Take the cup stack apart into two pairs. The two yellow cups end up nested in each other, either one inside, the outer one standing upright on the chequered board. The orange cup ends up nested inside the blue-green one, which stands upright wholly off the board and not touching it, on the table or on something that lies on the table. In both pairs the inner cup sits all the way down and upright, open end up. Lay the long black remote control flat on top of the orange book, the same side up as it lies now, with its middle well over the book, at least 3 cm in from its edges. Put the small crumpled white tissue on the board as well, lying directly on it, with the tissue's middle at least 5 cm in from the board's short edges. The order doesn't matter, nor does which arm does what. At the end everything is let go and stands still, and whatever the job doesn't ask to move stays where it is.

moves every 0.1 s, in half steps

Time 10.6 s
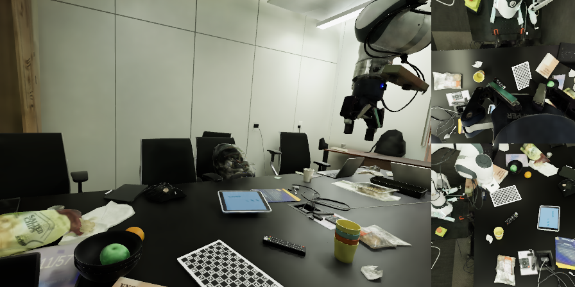C508 R604515398485598484408480465088e633436293

R496510505500498500484
R494522511500498500484
R487552525503494500487
R479574535503490500500
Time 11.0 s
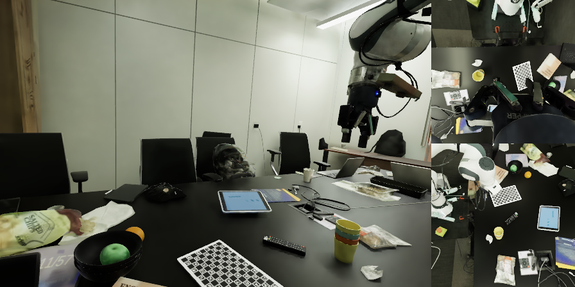C508 R603522401486598484409481462072e631436297

R472598544506484499500
R469606552507480498500
R470610555507476498500
R470608555507474498500
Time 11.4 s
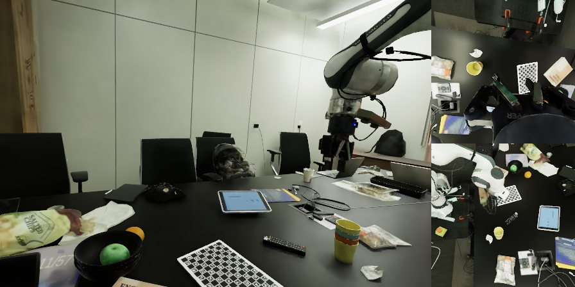C508 R597545411490599487417485447072e624437311

R468608556508474499500
R470608555508472499500
R468608553510472497500
R468606556510472497500
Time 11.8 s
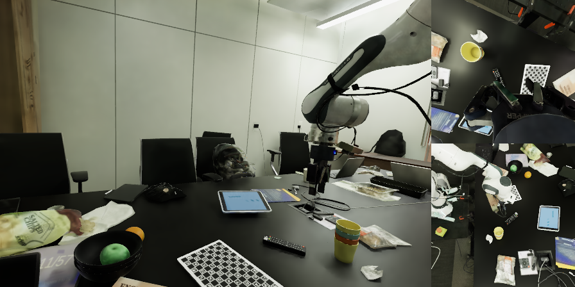C508 R591568422495599491429490430072e615443328

R467606555508472499500
R468606556507472498500
R472608559507474498500
R468608556508476499500
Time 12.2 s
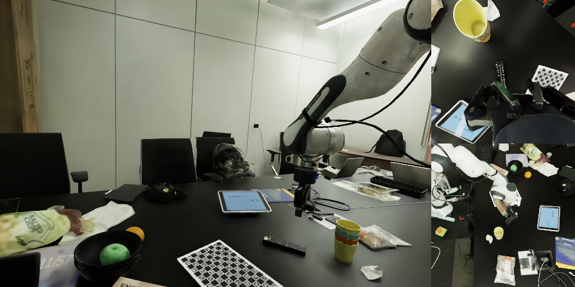C508 R584591433499600496445496416072e605455344

R471602553507480500500
R472596551506482499500
R477576545504488498500
R481562536503492500500
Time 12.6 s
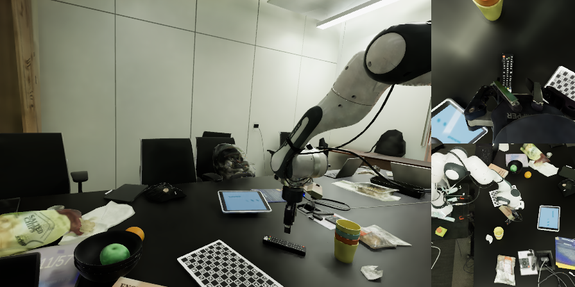C508 R579611442500600499455499411072e600468356

R489536522
R494522515
R496506509
R496500505
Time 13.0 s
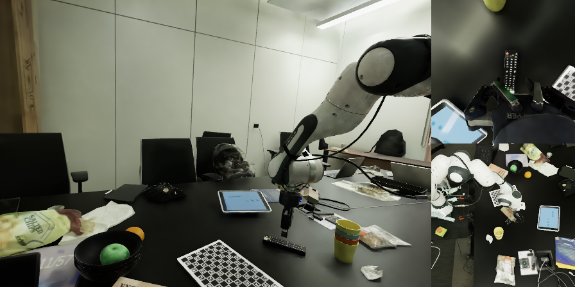C508 R578615444500600499456500410072e599473359

R499498502
hold
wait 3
R498512499
R498526499
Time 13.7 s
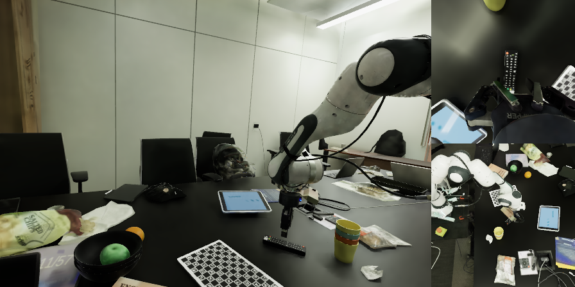C508 R578616444500600499456499410072e599474360

R499550502
R500564507
R498554506
R498536506
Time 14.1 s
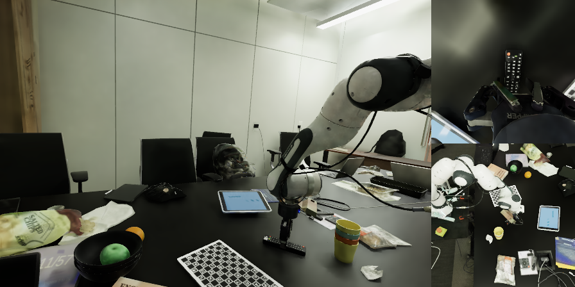C508 R578627444500600499456499410072e597481364

R498520503
R499518502
R500514503500500500460
R499506504501500498460
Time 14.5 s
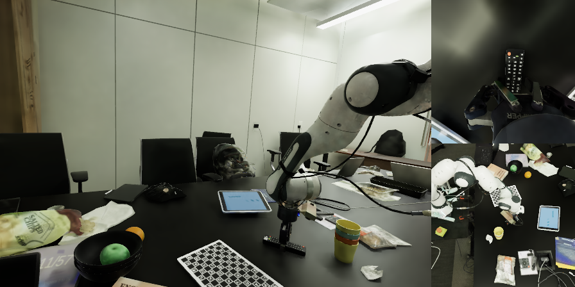C508 R578630444500600499456499410064e597483365

R499500504500500500460
R500500500500500500460
R502500501500500500460
R500500500500500500460
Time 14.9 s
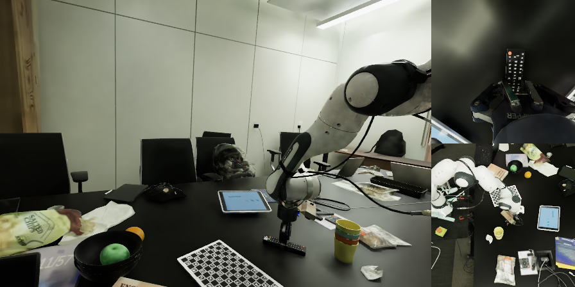C508 R578630444500600499456499410042e597483365

R500486500500500500460
R500472500500500500460
R481444486
R464428468
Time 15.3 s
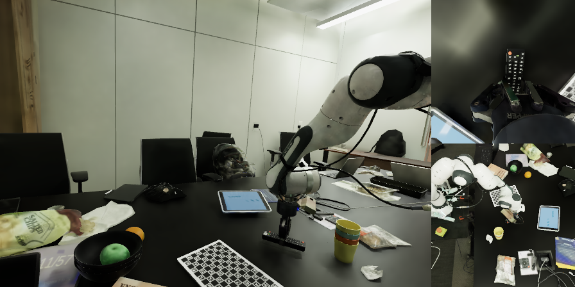C508 R575622443499600499456499410042e597478362

R430434441501506498490
R410452423501512498490
R399476415501514498490
R398486420501514498490
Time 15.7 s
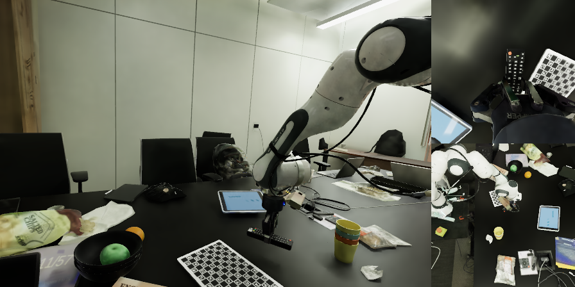C508 R555613428500600499449499414042e590468351

R401490422501516498490
R398492422501518498490
R398492420501520498490
R399492421500520500490
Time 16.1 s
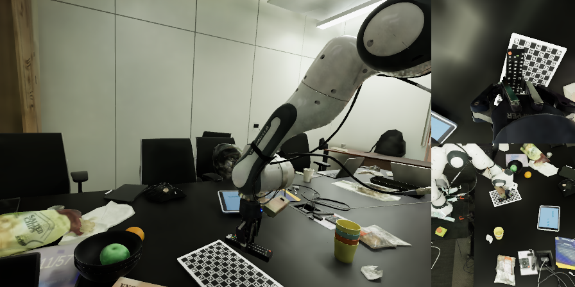C508 R533612411500600499438500421042e580466342

R400490424502520501490
R400490424500520500490
R397492421501520498490
R395492423501522498490
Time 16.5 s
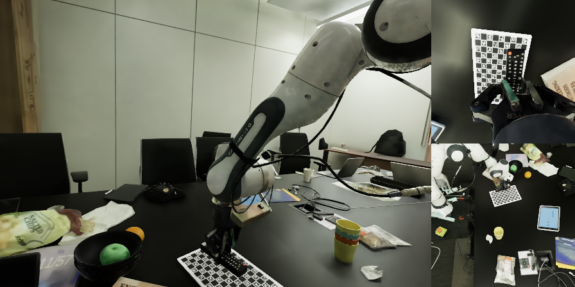C508 R510610393500600499427500432042e572467333

R396494426501522498490
R397494424500520500490
R396494426500518500490
R394494424501518498490
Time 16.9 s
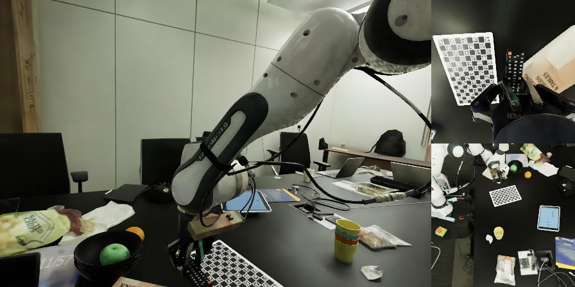C508 R488609376499600500418499443042e564470324

R394494424500518497490
R393494426501518498490
R398500430500516500490
R402504430500512500490
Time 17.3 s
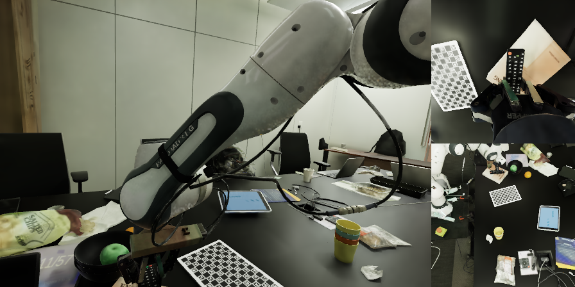C508 R466608359500600500412500453042e556478317

R417510444501510498490
R432512457501508498490
R463516480
R482516491
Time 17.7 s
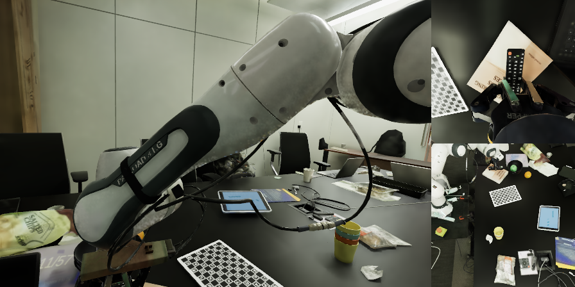C508 R454612351500600500410500457042e551486313

R496508499
hold
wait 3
R500510500
R500520500
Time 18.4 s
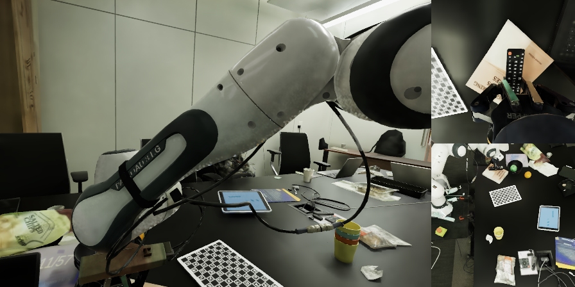C508 R454613351501600500410501457042e550488313

R499530502
R496530502
R497524500
R497518500
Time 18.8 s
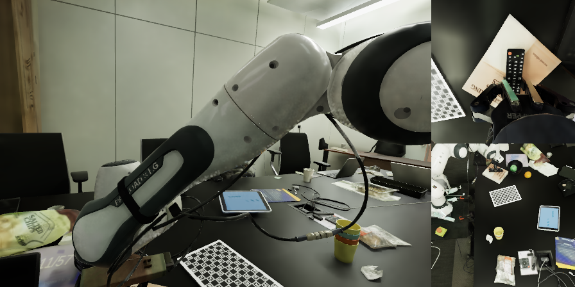C508 R454619351501600500410501457042e549491314

R497510500499500502526
R497506500499500502526
R497502500499500502526
R498502499499500502519
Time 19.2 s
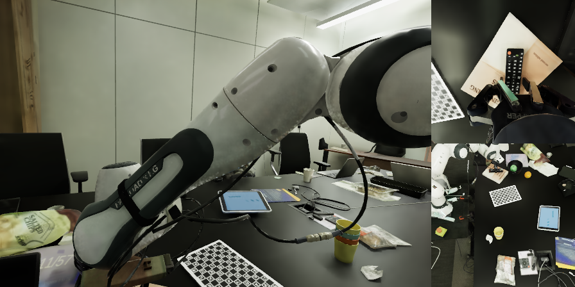C508 R454619351500600500410500457062e549492314

R498502499500500500510
hold
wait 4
R500486500
R500472500
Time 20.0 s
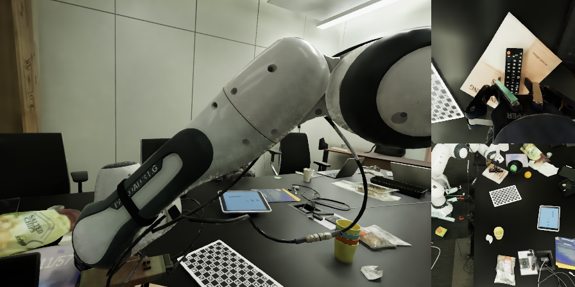C508 R453618351500600500410500457068e549490314

R516444505500500500521
R536428512500500500521
R579434531500500500517
R607450544500500500508
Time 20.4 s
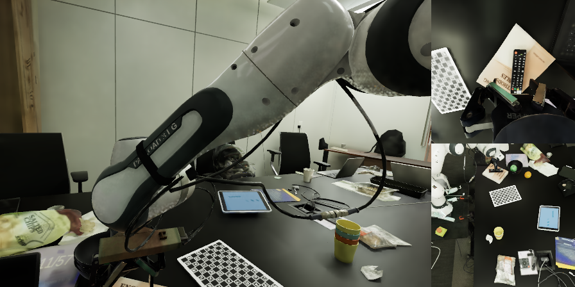C508 R463605356500600500410500457088e556477314

R626474555
R625482553
R623486549
R625488550
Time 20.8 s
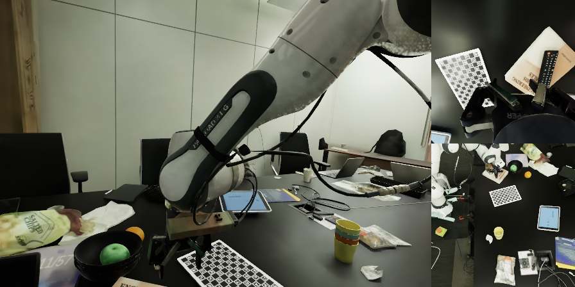C508 R489601368501600500410501457088e567463318

R622486550
R622488550
R620488549
R622488550
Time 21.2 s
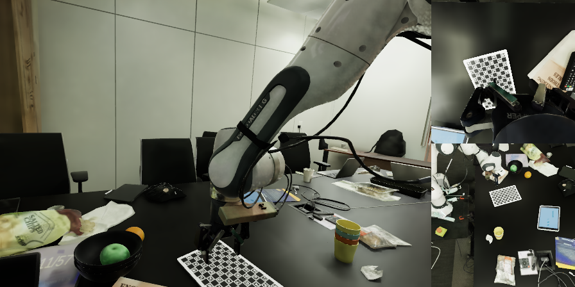C508 R515599379500600500410500457088e579455322

R622486550
R622486550
R620488549
R619488551
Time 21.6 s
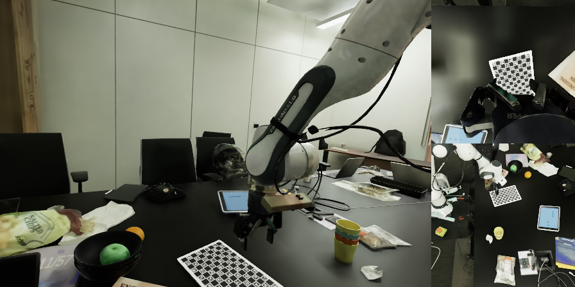C508 R540596391500600500410500457088e590449325

R619488551
R620488549
R620488549
R619488551
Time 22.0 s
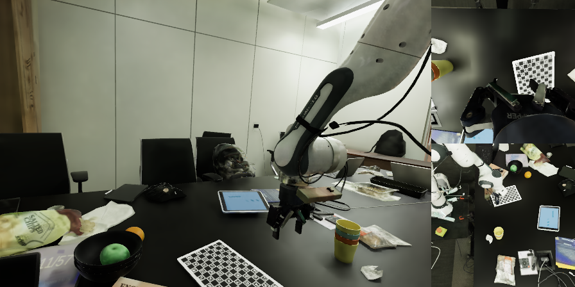C508 R566594403500600500410500457088e599447328

R619486551
R618488550
R619488551
R618488552
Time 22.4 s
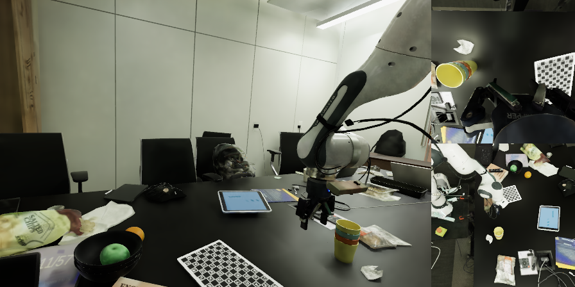C508 R592591414500600501410500457088e607446332

R616488551
R615490553
R611492552
R606492551
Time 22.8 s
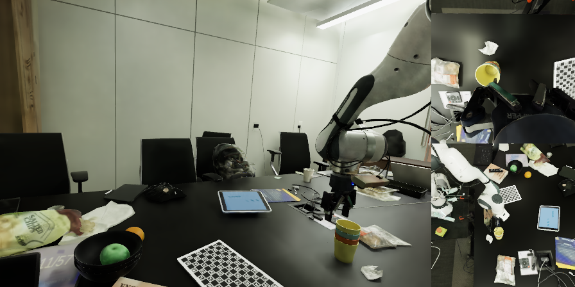C508 R617589426500600500410500457088e612448337

R586494541
R571494532
R540496520
R526498512
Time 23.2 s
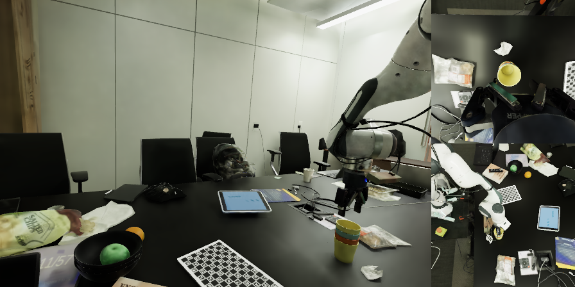C508 R630588432500600500410500457088e615450341

R508500503
hold
hold
hold
R498514499
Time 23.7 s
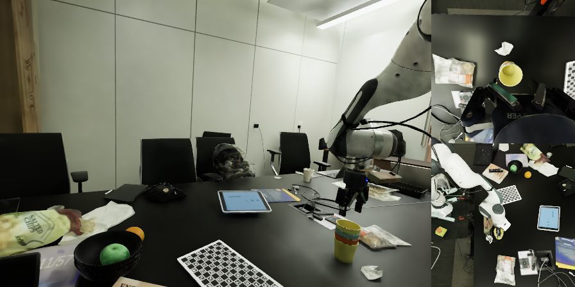C508 R631588432500600500410500457088e615451342

R500526500
R502542501
R500546503
R499540504
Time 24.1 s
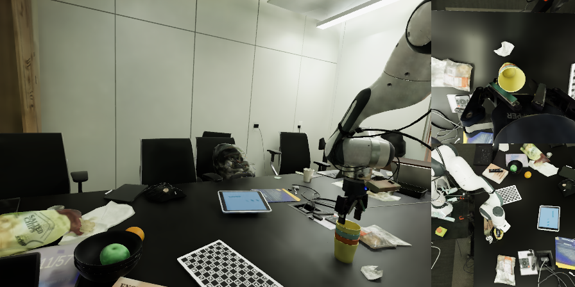C508 R631596432500600500410500457088e614454346

R499530504
R500520503
R502518501
R500512503
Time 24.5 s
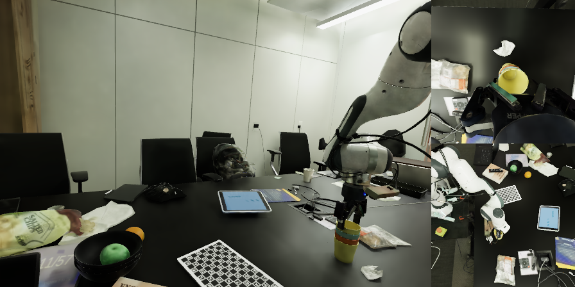C508 R631601432500600500410500457088e614456349

R500506503
R500500503500500500460
R500498500500500500460
R500498500500500500460
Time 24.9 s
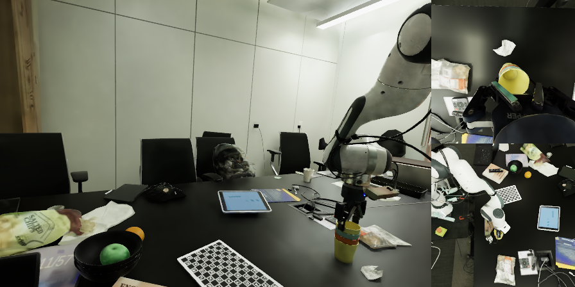C508 R631601432500600500410500457078e614456349

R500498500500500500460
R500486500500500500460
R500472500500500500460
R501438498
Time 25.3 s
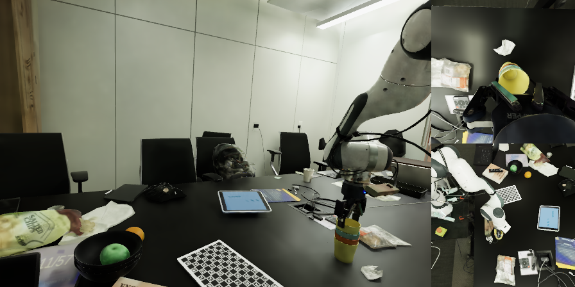C508 R631597433500600500410500457078e615454347

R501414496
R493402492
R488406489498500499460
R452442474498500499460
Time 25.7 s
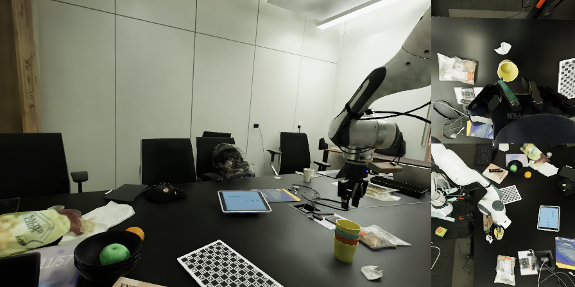C508 R628578432499600500410499457052e617447336

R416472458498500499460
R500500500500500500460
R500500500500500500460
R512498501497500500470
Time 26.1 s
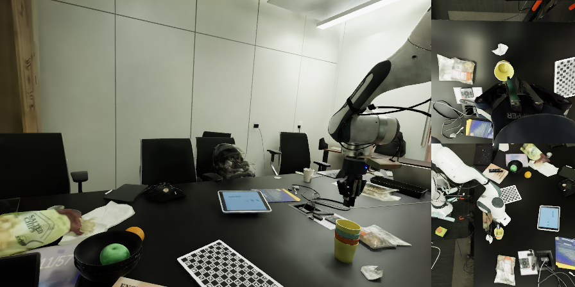C508 R625576429499600499410498457016e618445333

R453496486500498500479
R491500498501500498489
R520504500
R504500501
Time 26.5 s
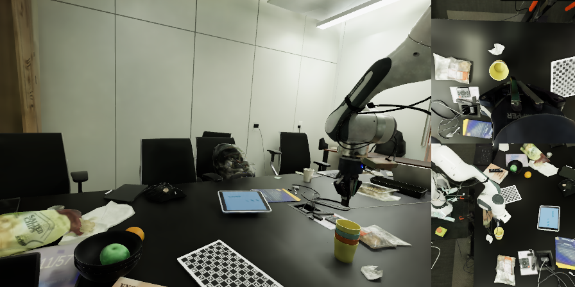C508 R621575428499600499410499456000e618444331

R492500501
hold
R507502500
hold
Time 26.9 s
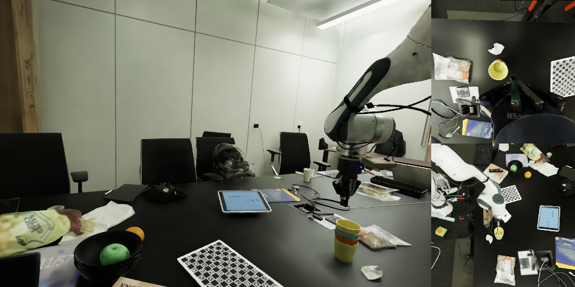C508 R621576428499600499410499456000e617444331

hold
hold
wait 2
R506508502500500500540
R511514506500502500540
